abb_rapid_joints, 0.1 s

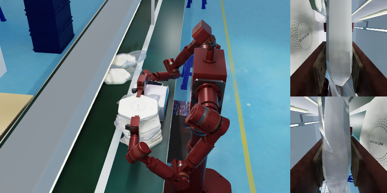R joints -62 72 49 -97 107 47 22, 375 19 228, 4 100 0, 0 0 -100, 20. L joints 62 82 -94 -101 -96 89 -40, 352 219 228, 8 -100 0, 0 0 100, 20. Camera 122 1552 1300, 11 -82 -56, -99 -14 0
T_ROB_R: MoveAbsJ [-62.0,71.7,49.5,-97.3,106.6,47.3,22.5], vmax, fine, tool0;
T_ROB_R: g_MoveTo 19.8;
T_ROB_L: MoveAbsJ [62.1,81.9,-94.4,-101.3,-95.8,89.4,-39.7], vmax, fine, tool0;
T_ROB_L: g_MoveTo 19.7;

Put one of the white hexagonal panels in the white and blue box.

T_ROB_R: MoveAbsJ [-61.9,71.7,49.6,-97.5,106.4,47.3,22.7], vmax, fine, tool0;
T_ROB_R: g_MoveTo 0.3;
T_ROB_L: MoveAbsJ [62.4,81.9,-94.5,-101.7,-95.6,89.0,-39.8], vmax, fine, tool0;
T_ROB_L: g_MoveTo 46.5;
